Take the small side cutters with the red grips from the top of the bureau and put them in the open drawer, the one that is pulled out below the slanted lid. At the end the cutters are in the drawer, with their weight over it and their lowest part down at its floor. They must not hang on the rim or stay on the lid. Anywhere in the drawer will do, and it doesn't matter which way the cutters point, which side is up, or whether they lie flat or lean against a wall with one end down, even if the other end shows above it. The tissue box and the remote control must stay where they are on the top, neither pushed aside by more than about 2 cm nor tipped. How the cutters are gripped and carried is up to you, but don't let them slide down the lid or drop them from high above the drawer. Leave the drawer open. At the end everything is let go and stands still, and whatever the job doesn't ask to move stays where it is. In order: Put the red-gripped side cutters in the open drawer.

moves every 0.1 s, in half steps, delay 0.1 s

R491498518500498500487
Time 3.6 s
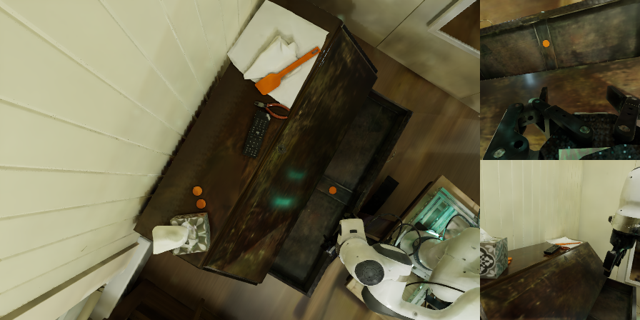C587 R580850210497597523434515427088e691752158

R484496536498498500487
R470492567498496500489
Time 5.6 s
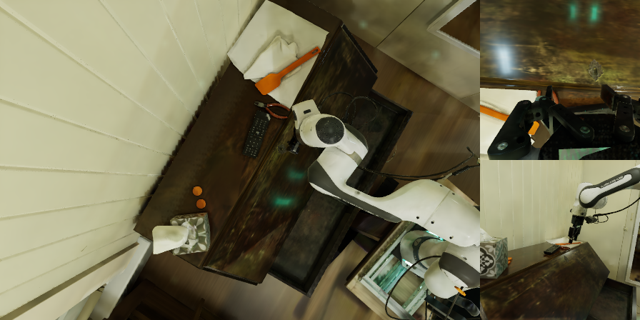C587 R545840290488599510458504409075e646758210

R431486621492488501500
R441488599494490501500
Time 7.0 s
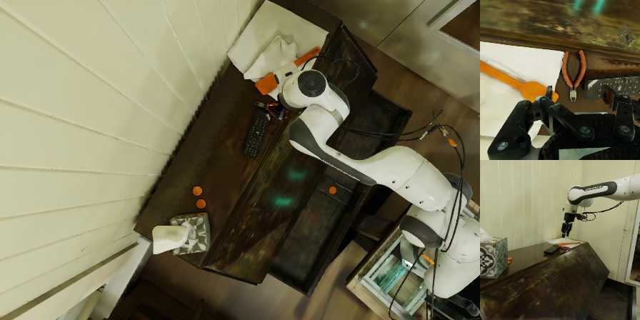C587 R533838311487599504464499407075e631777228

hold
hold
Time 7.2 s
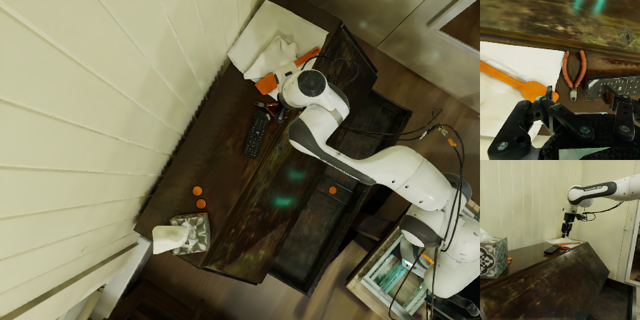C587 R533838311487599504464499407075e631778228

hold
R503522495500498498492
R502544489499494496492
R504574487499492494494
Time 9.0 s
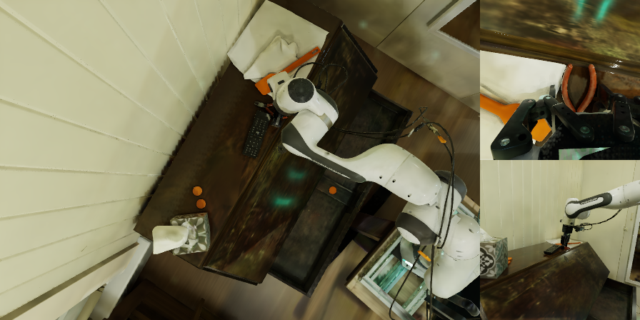C587 R533858310491600503470500405067e630780230

R506498497
R506498499
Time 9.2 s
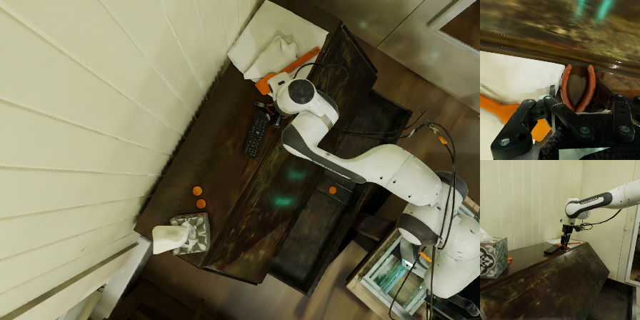C587 R533858309491600503470500405067e630779229

hold
hold
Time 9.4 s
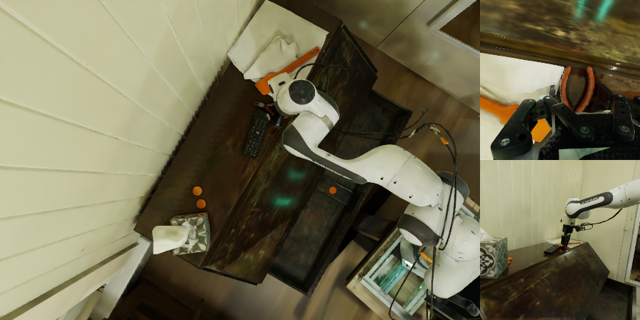C587 R534858309491600503470500405067e631779229

hold
hold
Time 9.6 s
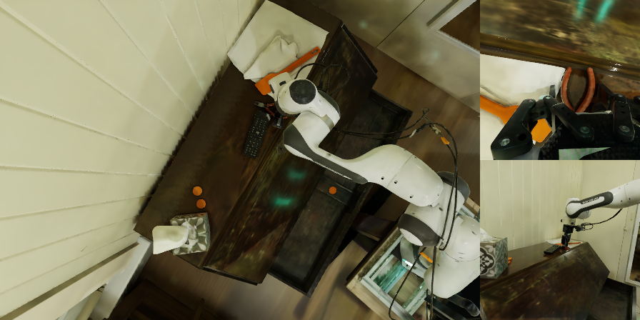C587 R534858309491600503470500405067e631779229

hold
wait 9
R496500499500502500460
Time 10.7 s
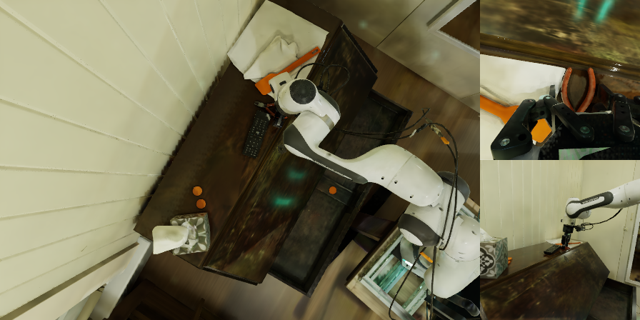C587 R534858309491600503470500405067e631779229

R496500499500502500460
R496500499500502500460
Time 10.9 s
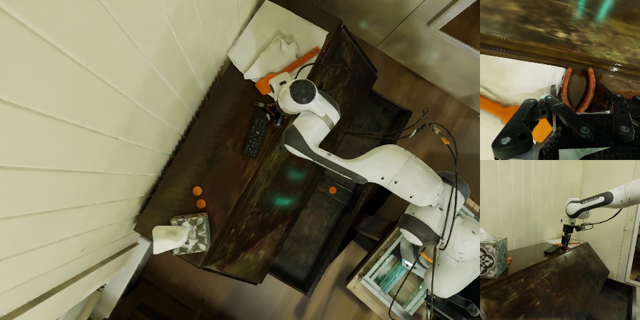C587 R534858309491600503470500405059e631779229

R497502496500500500460
R500504498500500500460
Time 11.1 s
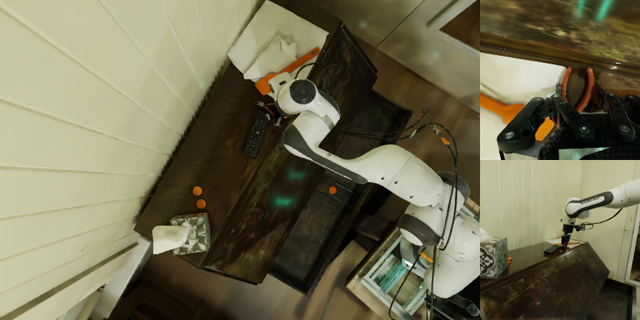C587 R533857309490599503469500405050e631779229

R500504498500500500460
R500488498500500500460
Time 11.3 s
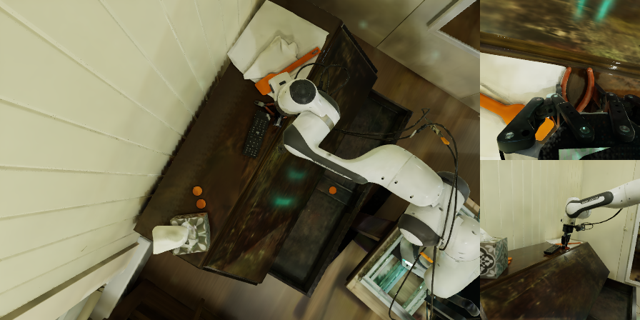C587 R533857309490599503469500405050e631779229

R502474498
R503450495
R509428494
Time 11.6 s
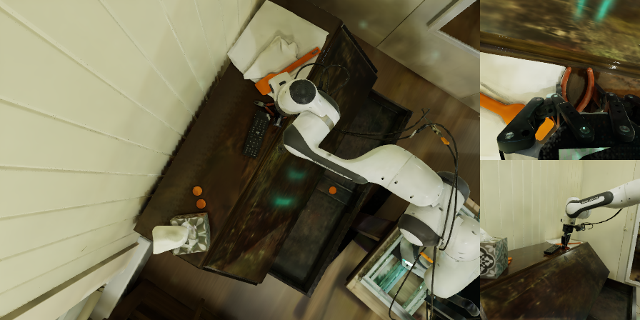C587 R533857309490599503469500405050e631779229

R515424491
R517428491
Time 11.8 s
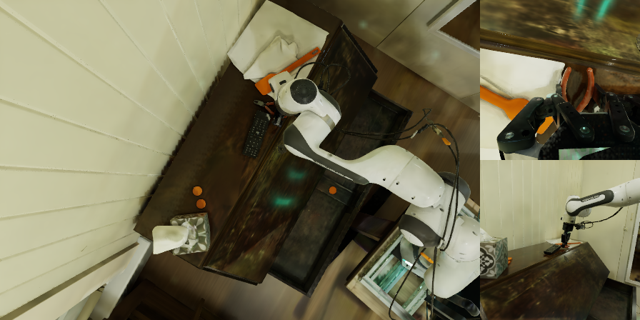C587 R533853309490599504469500405050e631778228

R515450491
R511470492
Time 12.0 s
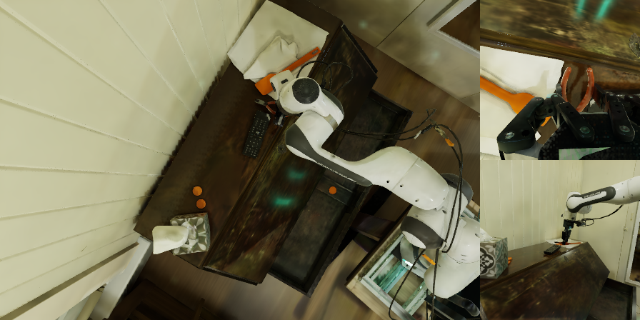C587 R534848309490599504469501405050e632776227

R509484494
R509488494
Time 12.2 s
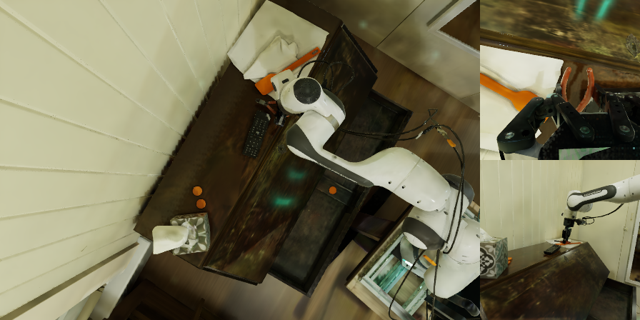C587 R534847309490599504469501405050e632776227

R507488495
R504490497
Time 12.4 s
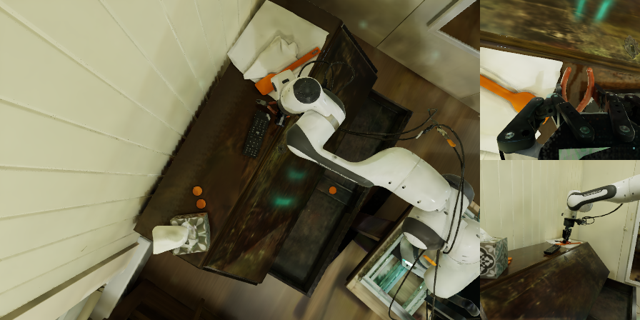C587 R535846308491599504469501405050e632776227

R502492498
R502496498
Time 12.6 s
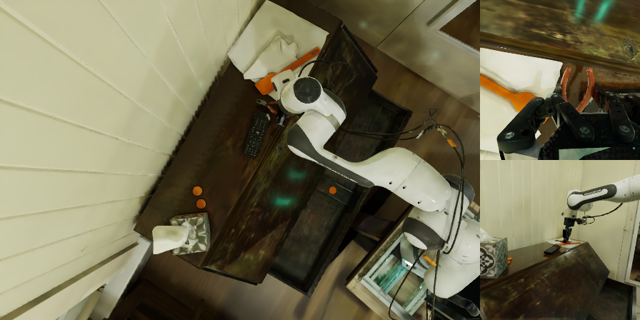C587 R535846308491600504469501405050e632776227

hold
hold
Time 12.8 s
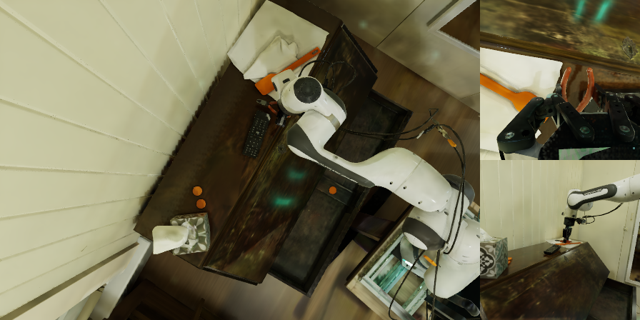C587 R535845308491600504469501405050e632776227

hold
hold
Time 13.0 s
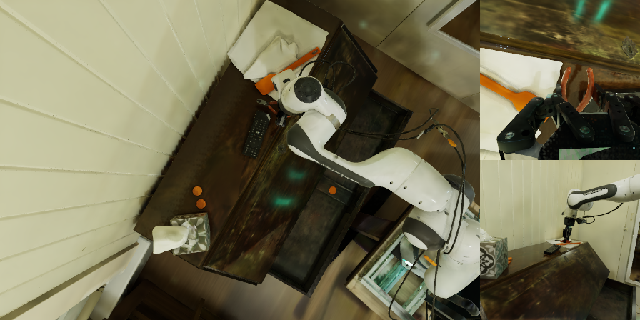C587 R535845308491600503469500405050e632776227

hold
hold
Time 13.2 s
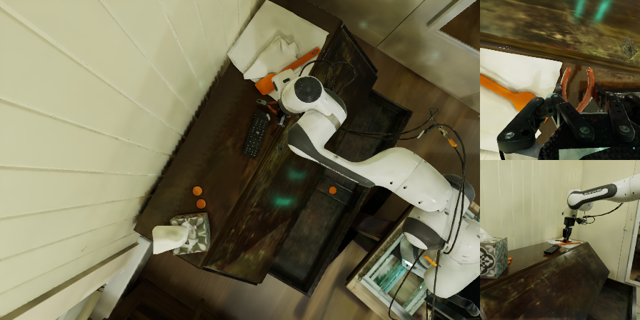C587 R535845308490599503469500405050e632775227

R515490493
R530476486
R562474472
R590476457
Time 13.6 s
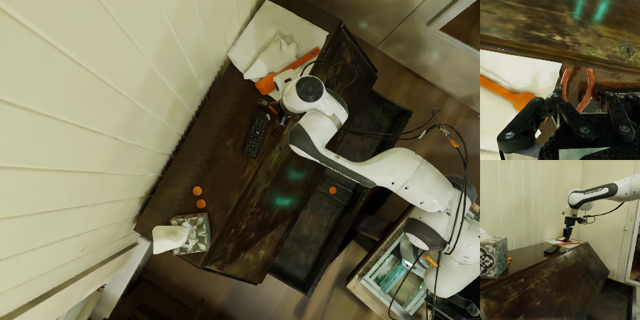C587 R536844307490599503469500405050e634774226

R620488443
R636498434
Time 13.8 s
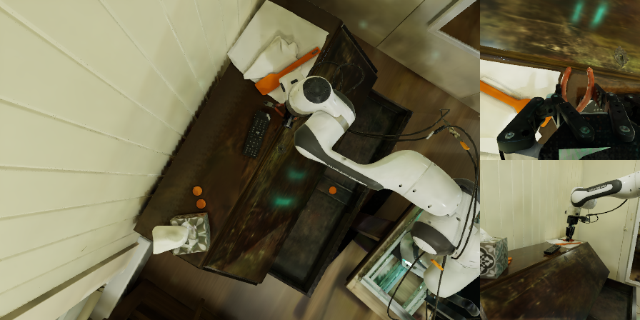C587 R542842305491600502468499405050e638769223

R647518428
R653534425
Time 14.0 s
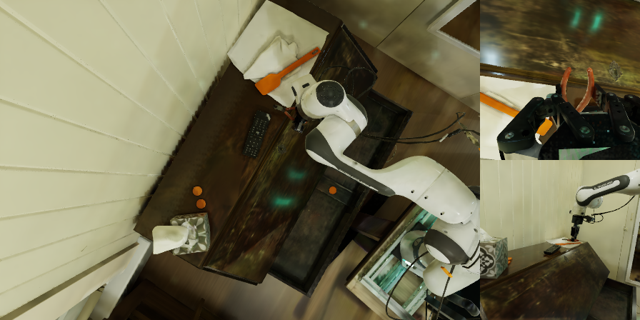C587 R551841301491600501468498405050e644763218

R649554425
R645566428504498501490
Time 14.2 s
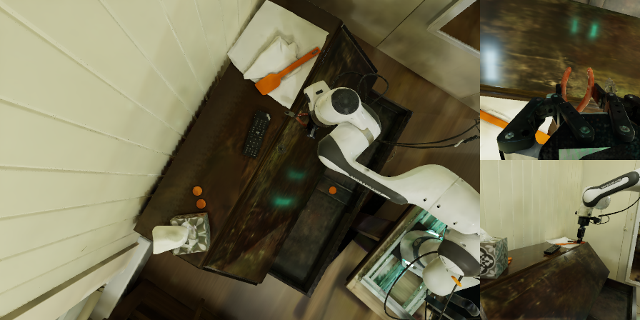C587 R561843296491600501468498405050e650757212

R638578433507498503490
R631584439507498503490
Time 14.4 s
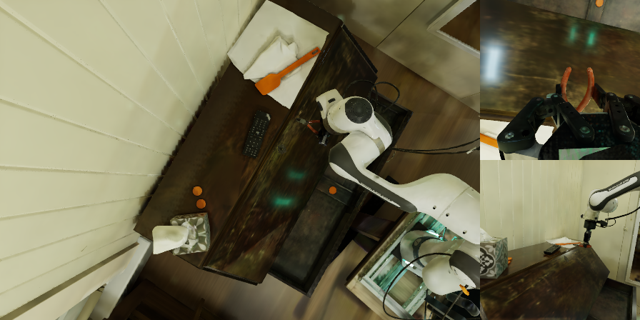C587 R571849291492600500468497405050e655753205

R626588444507498505490
R620590447507498505490
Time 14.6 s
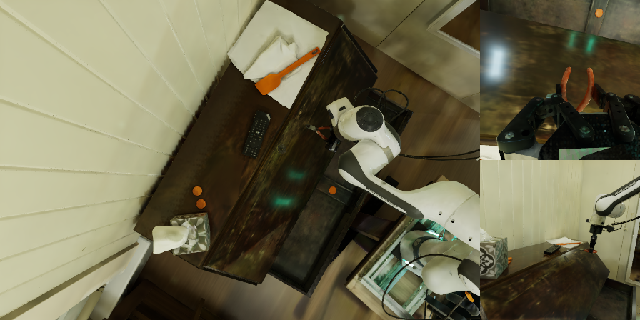C587 R580856286492600500468497405050e659751200

R617590450507498505490
R615588452507498505490
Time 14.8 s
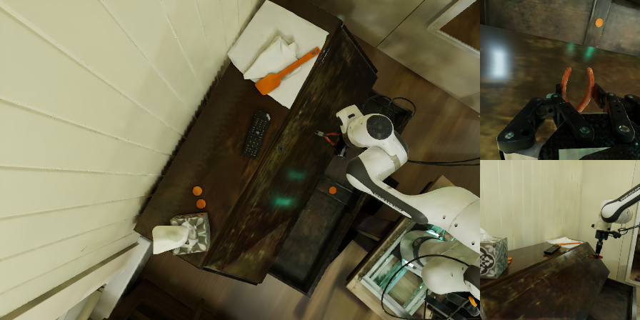C587 R588863282492600500468497405050e662749196

R612588455507498505490
R610586455507498505490
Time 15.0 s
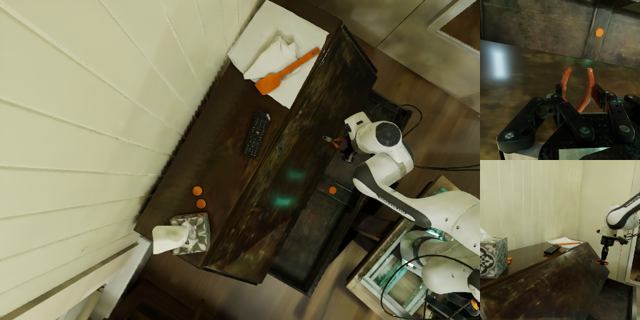C587 R597871278492600500468497405050e664748194

R604592458507496503490
R597596462507496503490
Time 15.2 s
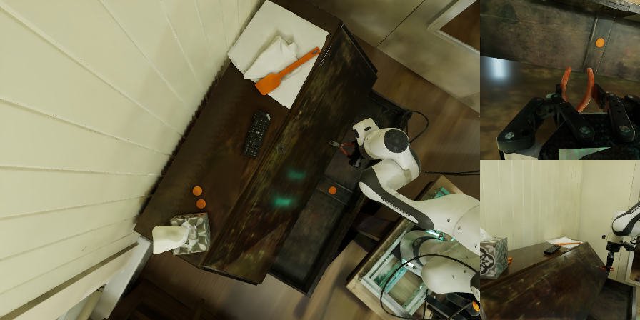C587 R605878274492600500468497405050e665748192

R584608468507496503490
R573616476507496505490
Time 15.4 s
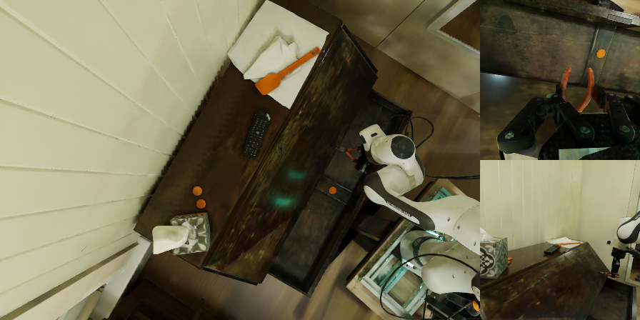C587 R612886270492600500468497405050e666748192

R556630485507496503490
R546642493506496501490
